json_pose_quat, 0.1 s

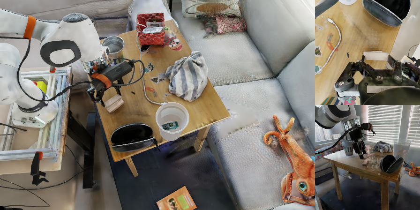R 387 -96 54, 13 -29 -95, -80 -60 7, 75. Camera 539 -530 838, 3 45 -89, 100 -8 0
{"arm": {"position": [0.387, -0.096, 0.054], "rotation": [0.103, 0.885, -0.436, 0.127], "gripper": 0.075}}

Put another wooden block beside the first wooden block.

{"arm": {"position": [0.390, -0.094, 0.029], "rotation": [0.095, 0.889, -0.425, 0.140], "gripper": 0.060}}
